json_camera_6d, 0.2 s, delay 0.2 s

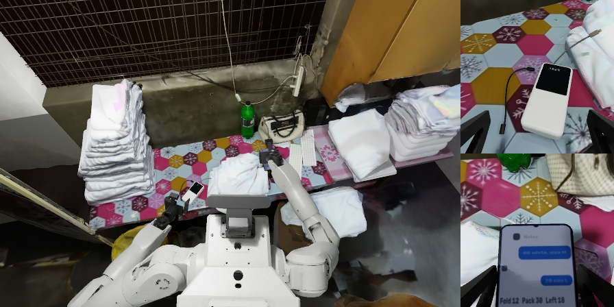R 221 9 1490, -8 -15 98, 99 -13 6, 72. L -277 253 1402, 29 -48 83, 95 26 -18, 89. Camera 1425, -1 -55 -84
{"right": {"position": [0.221, 0.009, 1.490], "rotation": [-0.117, -0.980, -0.163, 0.990, -0.128, 0.059], "gripper": 0.072}, "left": {"position": [-0.277, 0.253, 1.402], "rotation": [0.127, -0.838, -0.531, 0.950, 0.257, -0.179], "gripper": 0.089}}

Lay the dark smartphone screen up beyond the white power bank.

{"right": {"position": [0.162, -0.003, 1.478], "rotation": [-0.158, -0.973, -0.171, 0.980, -0.176, 0.097], "gripper": 0.060}, "left": {"position": [-0.277, 0.253, 1.402], "rotation": [0.127, -0.838, -0.531, 0.950, 0.257, -0.179], "gripper": 0.090}}
